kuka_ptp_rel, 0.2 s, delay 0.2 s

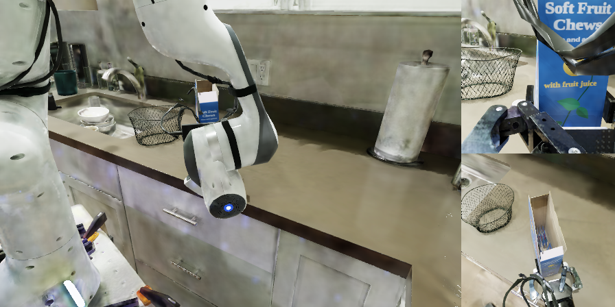R joints -12 14 -12 -154 101 88 11, 459 83 110, 56 83 0, 83 -56 3, 65. Camera -23 -504 431, 62 64 -45, 72 -69 2

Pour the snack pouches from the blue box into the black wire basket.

PTP_REL {A1 0.49, A2 -1.72, A3 0.78, A4 -0.32, A5 1.01, A6 1.05, A7 1.19}
GRIP(56.3)
